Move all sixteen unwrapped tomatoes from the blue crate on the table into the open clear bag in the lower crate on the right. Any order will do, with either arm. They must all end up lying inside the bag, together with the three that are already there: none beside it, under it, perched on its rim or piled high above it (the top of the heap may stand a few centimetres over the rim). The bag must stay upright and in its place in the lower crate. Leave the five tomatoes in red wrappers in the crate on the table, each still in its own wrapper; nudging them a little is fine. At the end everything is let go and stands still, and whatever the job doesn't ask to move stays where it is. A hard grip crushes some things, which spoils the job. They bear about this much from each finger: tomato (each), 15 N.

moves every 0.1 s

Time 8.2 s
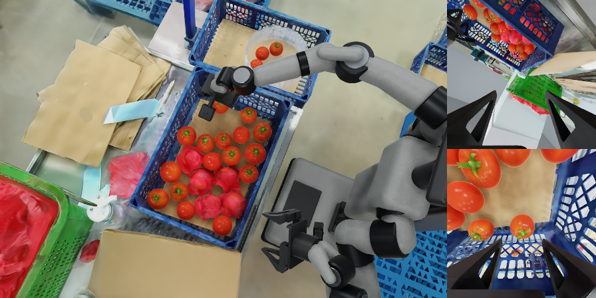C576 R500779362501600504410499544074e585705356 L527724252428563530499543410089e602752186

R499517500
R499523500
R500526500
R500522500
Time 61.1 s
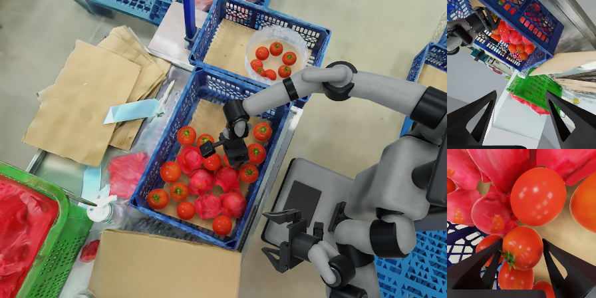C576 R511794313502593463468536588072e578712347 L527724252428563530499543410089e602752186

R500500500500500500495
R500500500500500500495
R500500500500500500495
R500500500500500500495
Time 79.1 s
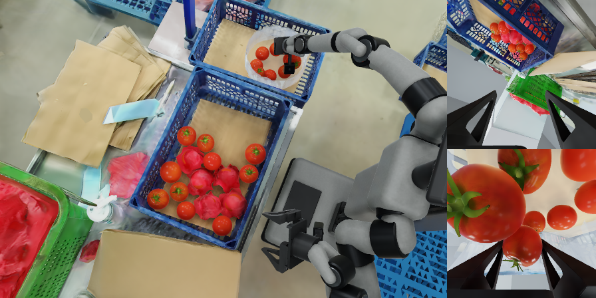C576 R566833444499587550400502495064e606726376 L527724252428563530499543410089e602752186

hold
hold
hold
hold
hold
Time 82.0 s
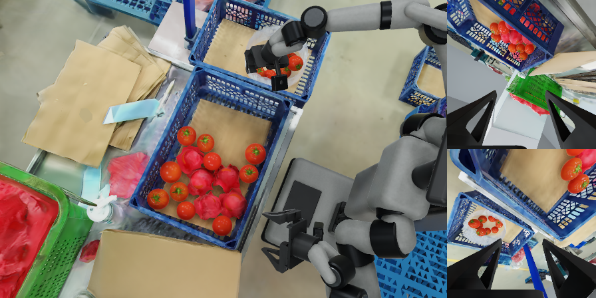C576 R527751372474597501408475471075e625677365 L527724252428563530499543410089e602752186

R463509437494497502500
R462513438494498503500
R461520441495498502500
R460525444495498502500
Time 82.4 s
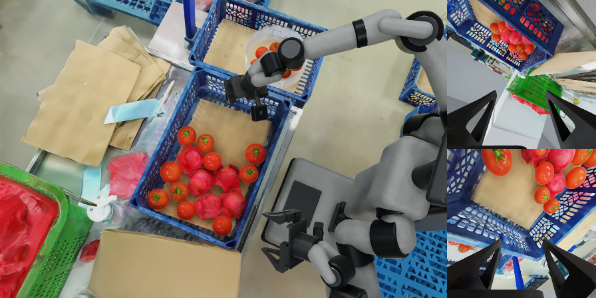C576 R511755349469595493410469470075e611680361 L527724252428563530499543410089e602752186

R459532448496498501500e454525492
R459537452497499501500e453531490
R466545462497499500500
R474549470
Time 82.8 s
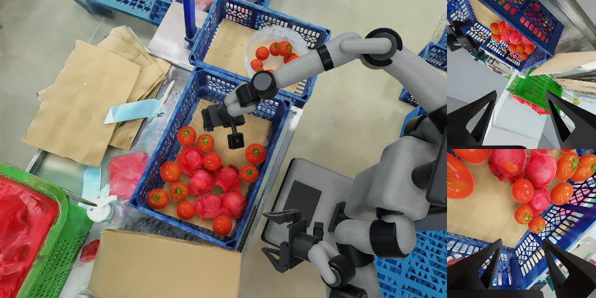C576 R495768332467594489411465470075e595691357 L527724252428563530499543410089e602752186

R484541483
R490530491
R497515496
R499505499
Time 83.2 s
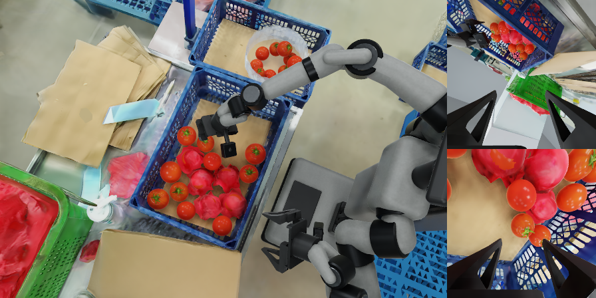C576 R491779330468594488411466471075e588698355 L527724252428563530499543410089e602752186

R500501498
hold
hold
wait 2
R497508498
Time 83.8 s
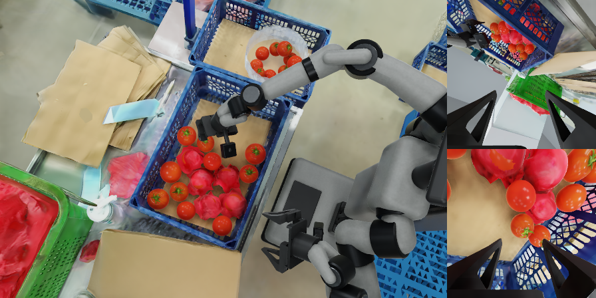C576 R491779330468594489411466471075e588699355 L527724252428563530499543410089e602752186

R494516497500500501500
R493523496
R494526495500499500500
R494523496
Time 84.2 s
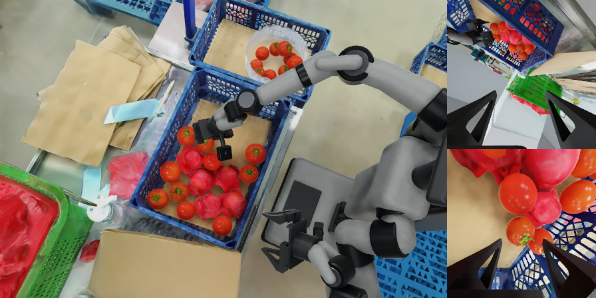C576 R487786329466593490411464471075e585703353 L527724252428563530499543410089e602752186

R495520495
R496518495
R496517495
R498511496
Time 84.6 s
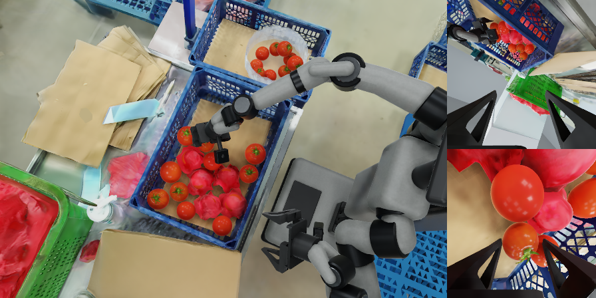C576 R485792328466593490411465471075e582708351 L527724252428563530499543410089e602752186

R500505497
R500501498
hold
hold
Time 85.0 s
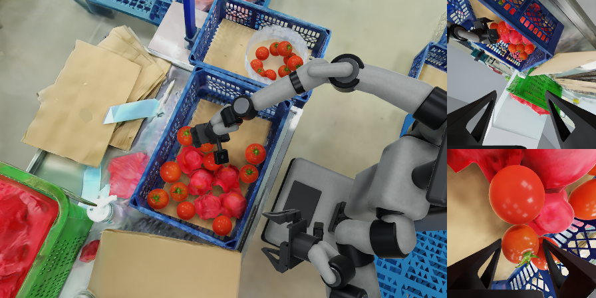C576 R485793328466593489411464471075e582709351 L527724252428563530499543410089e602752186

R501501499
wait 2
R500500500500500500495
R500500500500500500495
R501501500500500500495
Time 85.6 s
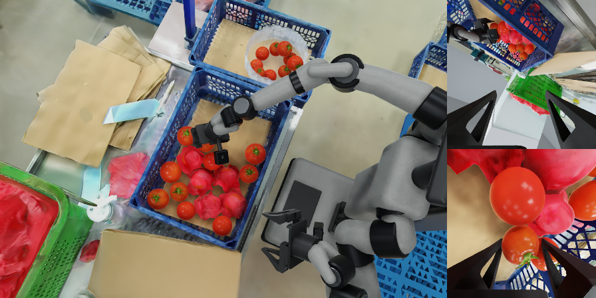C576 R485793328466593489411464470070e582709351 L527724252428563530499543410089e602752186

R500500500500500500495
R500500501500500500495
R501501500500500500495
R501501500500500500495
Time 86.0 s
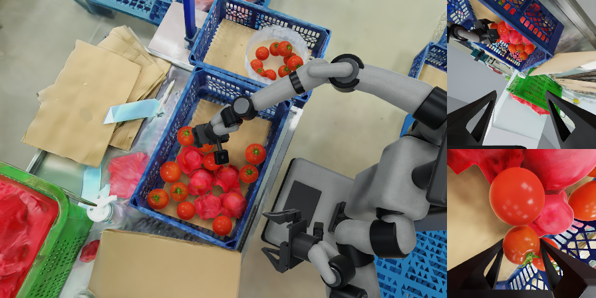C576 R485793327466593489411464470063e582709351 L527724252428563530499543410089e602752186

R500500501501500500495
R500500501500500500495
R500500500500500500495
R500500500500500500495
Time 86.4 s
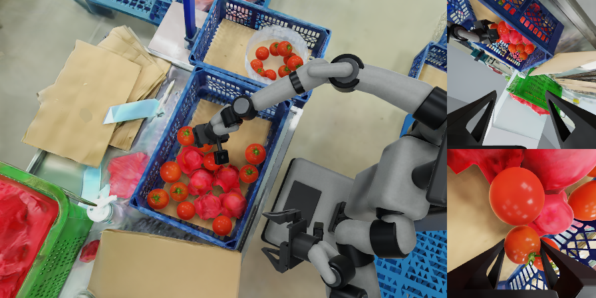C576 R485793328466593489412464470059e582709351 L527724252428563530499543410089e602752186

R500500500500500500495
R503492501500501500508
R506483502
R510467504500503500500
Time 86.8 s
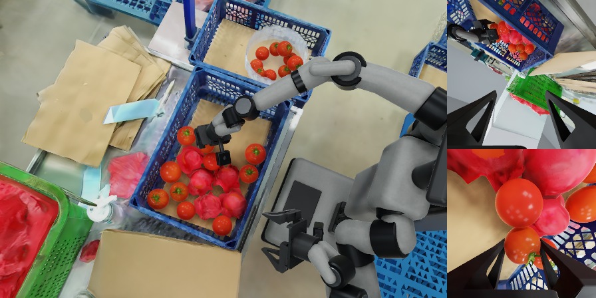C576 R487790326466593488411464471059e584706352 L527724252428563530499543410089e602752186

R511454511501505500500
R515443518501507501500
R518438521500509501500
R519443529500511501500
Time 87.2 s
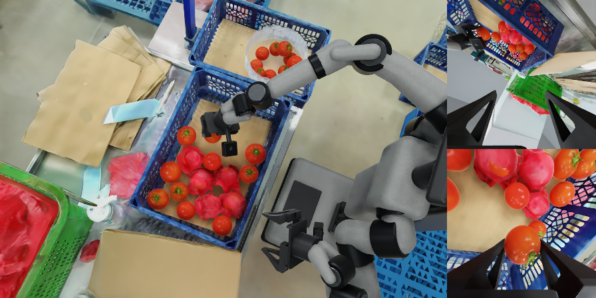C576 R494769331465593490409464480059e593693356 L527724252428563530499543410089e602752186

R517450536500512501500
R514465534500511501500
R512475529500509501500
R507489515500504500500
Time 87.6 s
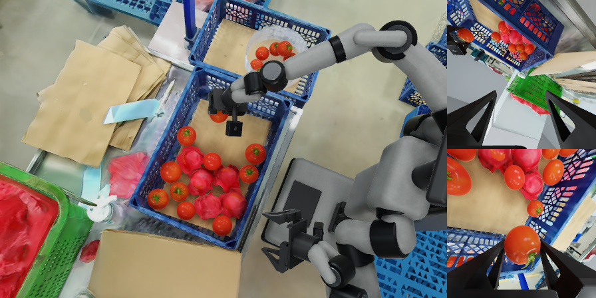C576 R498757342462592494408462492059e602685359 L527724252428563530499543410089e602752186

R504496505
R501499501
hold
hold
R504494509
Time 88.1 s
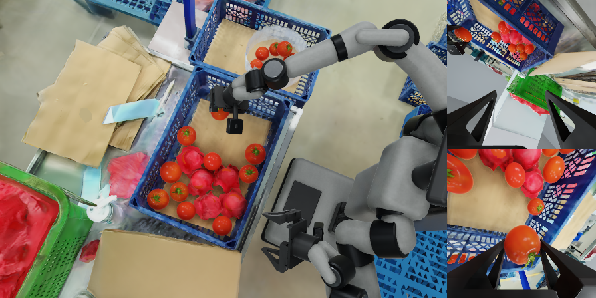C576 R499756343463593494408463492059e604684360 L527724252428563530499543410089e602752186

R507488518
R514481538500503500500
R519477552499505499500
R525484565498509498500
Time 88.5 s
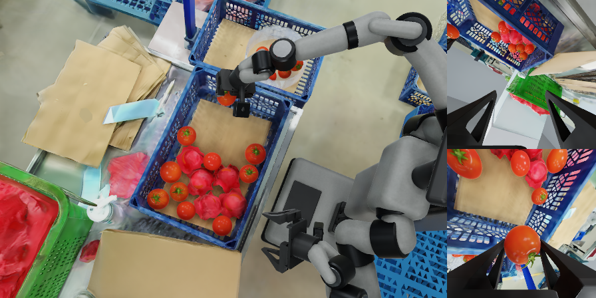C576 R505751357464593494407464495059e610682363 L527724252428563530499543410089e602752186

R527492571498513499500
R530509570497516498500
R531520567496518498500
R530532562495521498500
